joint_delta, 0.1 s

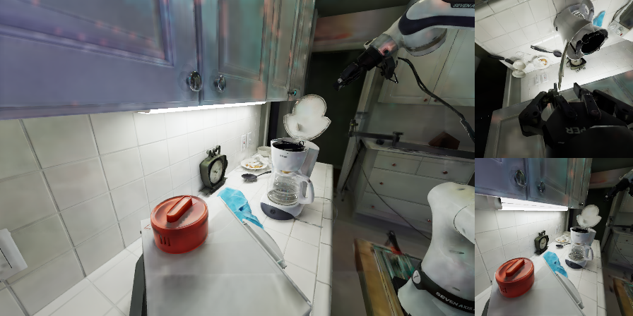R joints 8 -34 -49 -98 2 108 -23, 344 -412 545, 67 -1 -74, 24 95 21, 45. Camera 396 540 501, 38 -85 -35, -91 -42 3

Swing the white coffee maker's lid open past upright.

R512511491513508491491501
